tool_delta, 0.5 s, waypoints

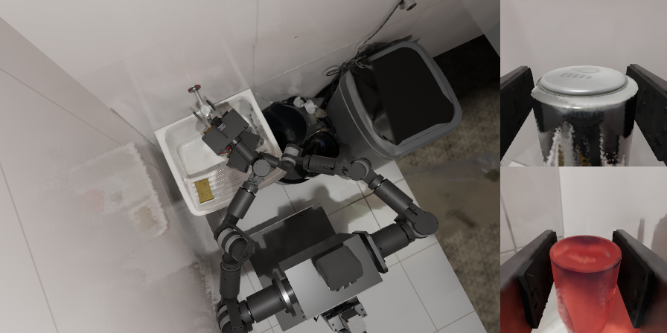R -137 1272 339, -94 3 35, 35 0 94, 32. L -171 1105 416, -70 -10 71, 71 -1 70, 57. Camera 1394, 0 98 18, 100 0 0

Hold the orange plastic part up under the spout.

R500499500500500500482 L497503498483500499501
